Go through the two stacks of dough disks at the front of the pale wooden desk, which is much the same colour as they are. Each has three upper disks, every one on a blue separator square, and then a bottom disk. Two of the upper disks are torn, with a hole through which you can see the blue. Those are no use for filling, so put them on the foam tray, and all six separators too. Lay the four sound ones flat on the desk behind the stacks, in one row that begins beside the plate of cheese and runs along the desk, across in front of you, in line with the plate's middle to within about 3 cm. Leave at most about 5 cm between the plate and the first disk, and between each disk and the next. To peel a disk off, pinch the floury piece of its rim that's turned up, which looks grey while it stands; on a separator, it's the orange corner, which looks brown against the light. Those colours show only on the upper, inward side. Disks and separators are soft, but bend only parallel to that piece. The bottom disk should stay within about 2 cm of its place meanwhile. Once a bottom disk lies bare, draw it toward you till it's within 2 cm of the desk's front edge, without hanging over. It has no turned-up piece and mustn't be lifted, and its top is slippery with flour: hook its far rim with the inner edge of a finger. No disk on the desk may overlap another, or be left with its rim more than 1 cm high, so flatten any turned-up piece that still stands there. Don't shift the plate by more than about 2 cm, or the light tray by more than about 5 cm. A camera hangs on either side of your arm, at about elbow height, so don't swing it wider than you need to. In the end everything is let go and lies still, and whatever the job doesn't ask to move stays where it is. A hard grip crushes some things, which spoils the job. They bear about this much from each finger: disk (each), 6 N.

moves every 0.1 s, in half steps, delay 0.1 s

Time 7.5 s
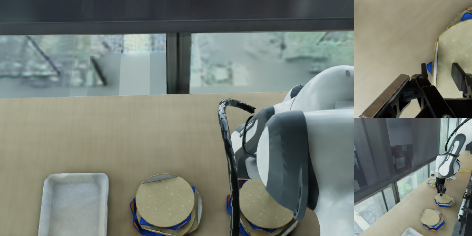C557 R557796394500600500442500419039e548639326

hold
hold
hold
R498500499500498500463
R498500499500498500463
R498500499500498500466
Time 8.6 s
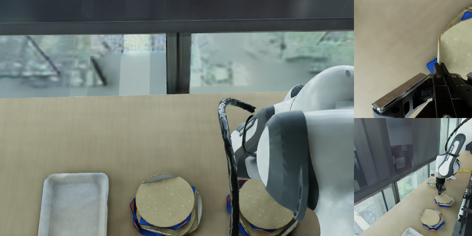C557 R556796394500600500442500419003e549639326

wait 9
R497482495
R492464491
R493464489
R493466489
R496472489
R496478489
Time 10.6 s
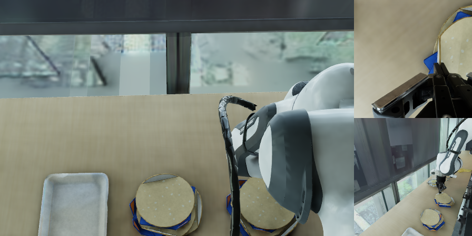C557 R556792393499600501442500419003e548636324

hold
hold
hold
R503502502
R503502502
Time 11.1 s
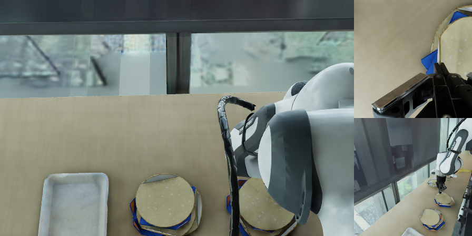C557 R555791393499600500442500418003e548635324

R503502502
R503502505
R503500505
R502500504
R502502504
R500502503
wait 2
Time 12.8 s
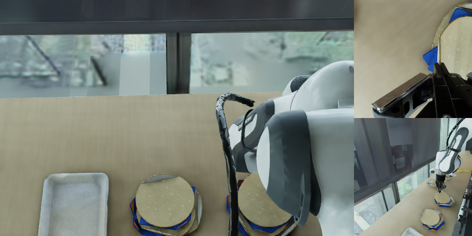C557 R555789394500600500442500419003e548634323

R500490484
R500490484
R500490487
R499490492
R501494496
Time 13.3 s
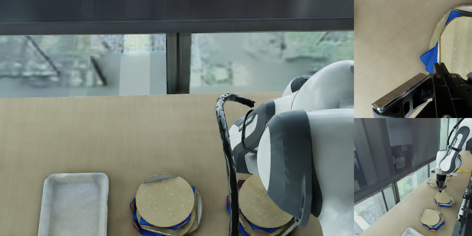C557 R555788392500600499442499419003e548632322

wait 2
R500502503
R500504503
R500504503
R500504503
R500504503
R500504503
R500504503
R500504503
R499504504
R500504503
R500504503
R500504503
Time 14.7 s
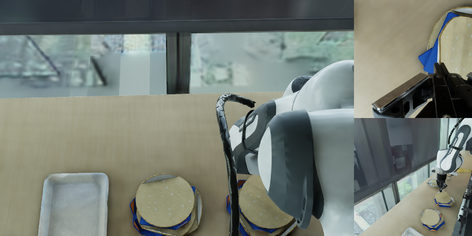C557 R555787392500600500442499419003e548631321

R500504503
hold
hold
hold
hold
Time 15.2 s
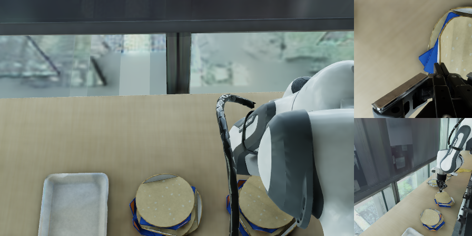C557 R555787392500600500442500419003e548632321

hold
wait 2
R496482499
R494464495
R492464494
R493466492
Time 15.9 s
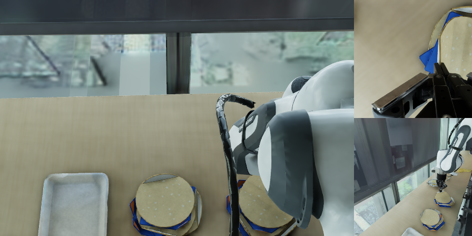C557 R555786392500600500442500419003e548631321

R494472485
R495478481
R496482479
R497484482
R498486486
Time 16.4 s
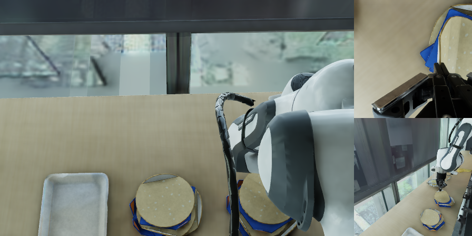C557 R554784393500600501442501419003e547630320

R499490492
R501496496
hold
R502504501
R502504501
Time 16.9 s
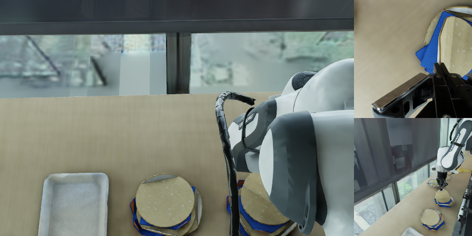C557 R554782391500600500442500419003e547628318

R500504503
R500504503
R500504503
R500504503
R500504503
R500504503
R500504503
R500504503
R500504503
R500504503
R500504503
R502504504
R501502506
R501502506
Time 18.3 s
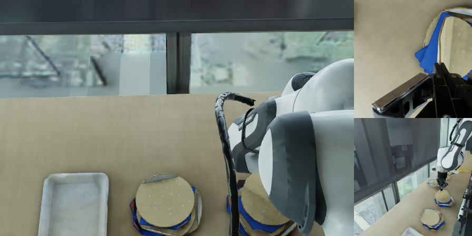C557 R554782390500600499442499419003e547628318

R497482500
R494464495
R494466495
R495468493
R497474488
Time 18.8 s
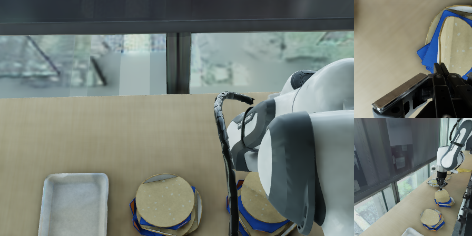C557 R554781392500600500442500419003e547627318

R500478484
R498482483
R498484483
R497486488
R499492492
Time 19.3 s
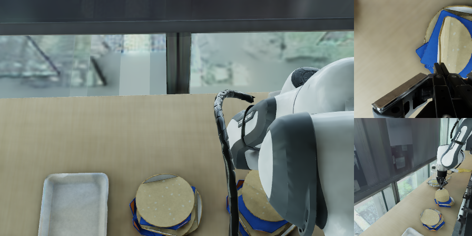C557 R554779391500600500442500419003e547626317

R498496496
hold
hold
R500504503
R502504504
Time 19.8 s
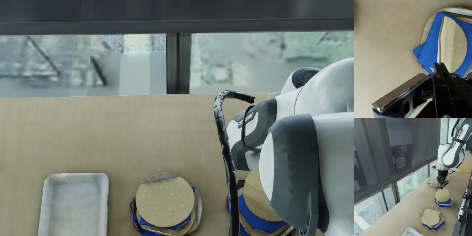C557 R553778390500600500442500419003e547624316

R502504504
R502504504
R502504504
R502504504
R502504504
R500504503
R500504503
R499504504
R499504504
R499504504
R499504504
R499502504
R499502504
hold
R497482498
R493464492
R493464492
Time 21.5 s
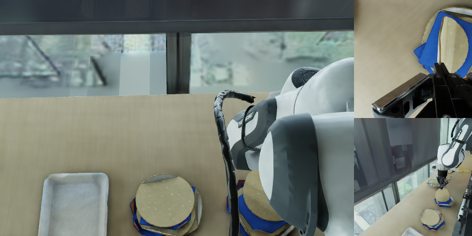C557 R553778390500600500442500419003e547625316

R493466489
R494472485
R497478482
R498482480
R498482480
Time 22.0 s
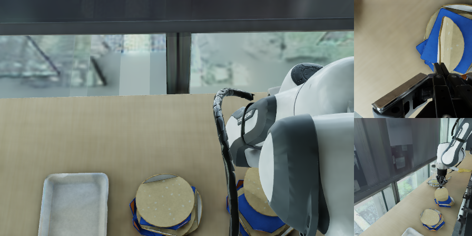C557 R553776391500600501442501418003e546623315

R498484480
R498486486
R500492490
R501496496
hold
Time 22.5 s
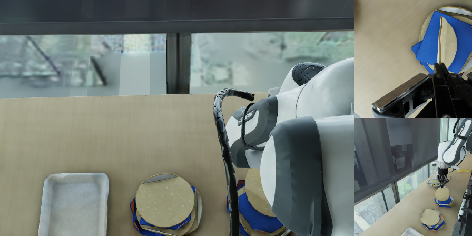C557 R552773389500600500442500419003e546621313

R502504501
R500504503
R499504504
R499504504
R499504504
R502504504
R502504504
R502504504
R502504504
R499504504
R499504504
R499504504
R499504504
R501504506
R499502504
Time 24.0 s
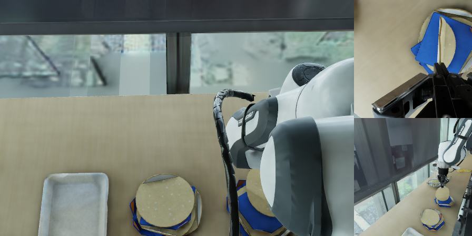C557 R553773389500600500442500419003e546621313

hold
R497482498
R493464492
R495464491
R496466489
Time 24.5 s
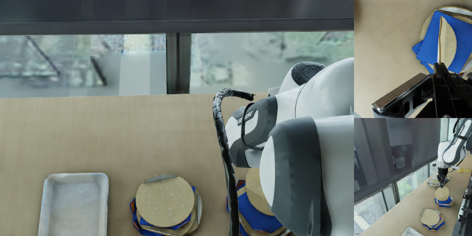C557 R552773390500600500442500419003e546621313

R497472485
R498480483
R499484482
R500490484
R500494490
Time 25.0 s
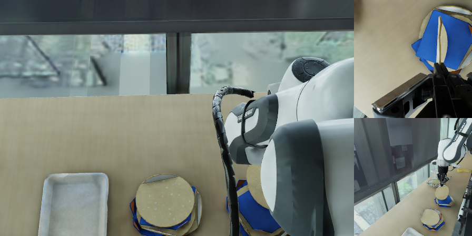C557 R552770389500600500442500419003e546619311

R501498496
hold
hold
R499504504
R499504504
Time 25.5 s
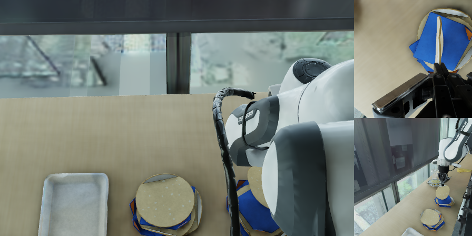C557 R552769388500600500442500419003e546618309

R499504504
R500502503
R500502503
R500502503
R500502503
R500502503
R500502503
R500502503
R500502503
R500502503
R500502503
R500502503
R500502503
R497486500
R494468495
R494468495
R495470491
R497476490
R499482489
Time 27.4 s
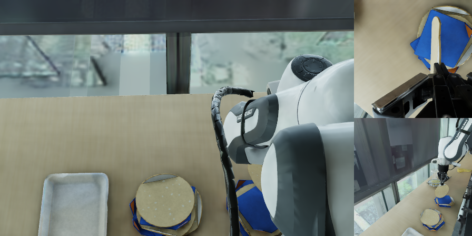C557 R551767389500600500442500419003e546617308

R500486487
R498486486
R499488489
R499490489
R499494492
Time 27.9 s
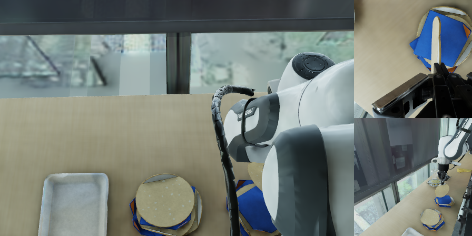C557 R551765388500600500442500419003e546616307

R499498494
hold
hold
hold
hold
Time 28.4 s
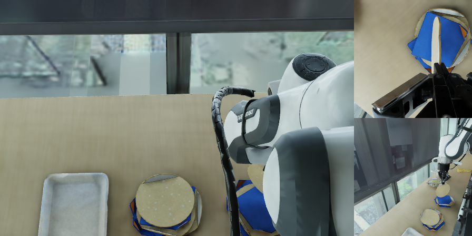C557 R551764387500600500442500419003e546615306

hold
R497484498
R494466495
R495466493
R495472493
R498484493
R501494493
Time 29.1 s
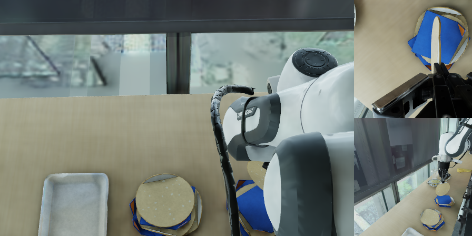C557 R550761387500600500442500419003e545613304

R501498493
R501500496
hold
hold
hold
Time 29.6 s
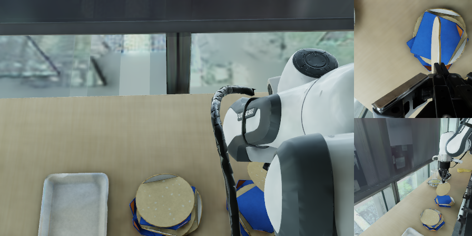C557 R550760386500600500442500419003e546613303

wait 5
R499502507
R498506512
R499508517
R499510524
R498512529
R498514532
R499516527
R497518523
R497518520
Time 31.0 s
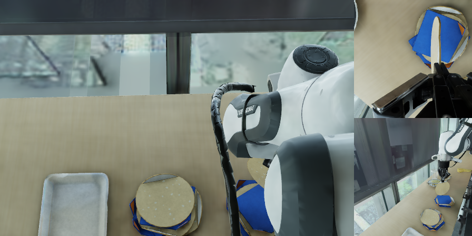C557 R550759388500600500442500419003e546613303

R498518519
R498516519
R498516519
R498516516
R498512512
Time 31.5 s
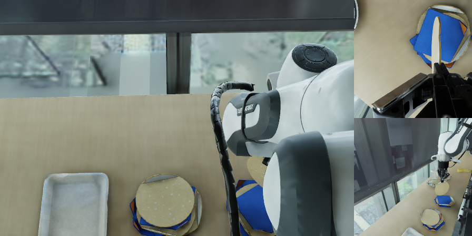C557 R550760389500600500442500419003e545614305

R498508506
hold
hold
R498496499
R498496499
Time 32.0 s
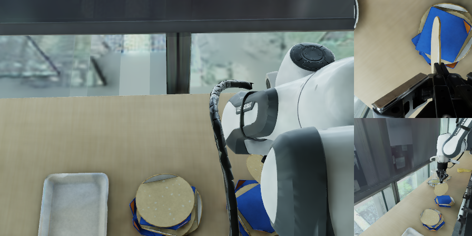C557 R550762390500600500442500419003e545616307

R498496496
R500496497
R500496497
R500496497
R500496497
R500496497
R501496496
R501496496
R501496496
R501496496
R501498496
R501498496
R501500496
hold
R499502504
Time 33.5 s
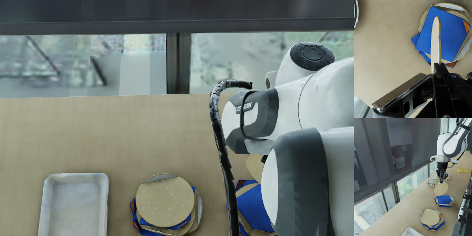C557 R550762390500600500442500419003e545615306

R498504512
R499506517
R500510523
R499512530
R501514531
R500514528
R501518524
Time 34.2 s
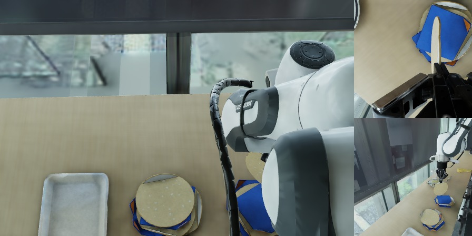C557 R550761391500600500442500419003e545615306

R501518521
R499518520
R499518520
R501516518
R500512513
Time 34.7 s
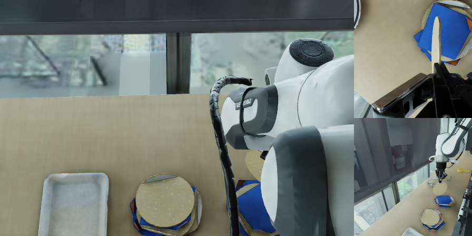C557 R550762393500600500442500419003e545616308

R499508507
R500502503
hold
R500494497
R500494497
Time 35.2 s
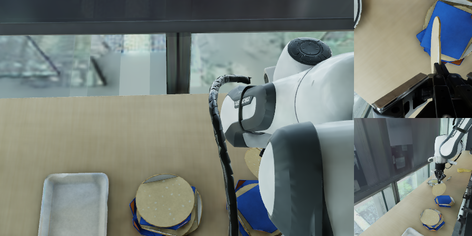C557 R550764394500600500442500419003e545618310

R501494496
R501496496
R501494496
R501496496
R501496496
R501496496
R499496494
R499496494
R499496494
R499498494
R498500496
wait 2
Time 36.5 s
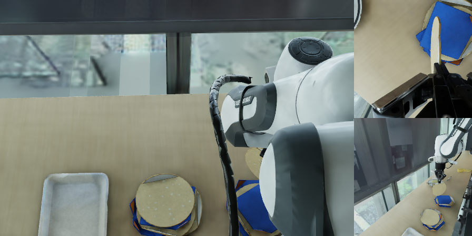C557 R550763394500600500442500419003e545618309

hold
R499502507
R499504514
R499506520
R499508524
R499512530
R499514530
R499516527
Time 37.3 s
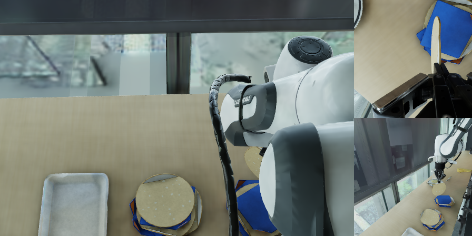C557 R550763395500600500442500419003e545618309

R500518523
R501518521
R501518518
R501518518
R502516517
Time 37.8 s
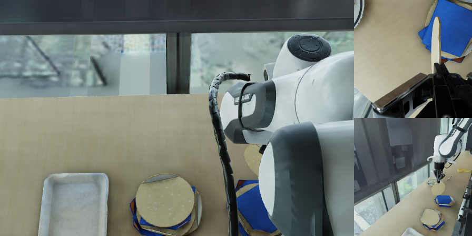C557 R549763396500600500442500419003e545618310

R500512513
R501506508
hold
hold
R500496497
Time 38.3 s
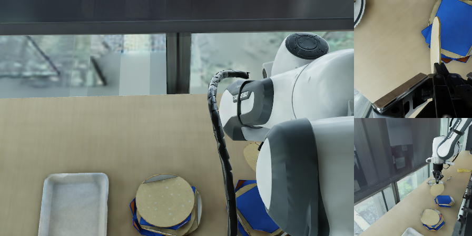C557 R550765398500600500442500419003e545621312

R501496496
R501496496
R501496496
R501496496
R501496496
R501496496
R499496494
R499496494
R499496494
R499496494
R499496494
R499498494
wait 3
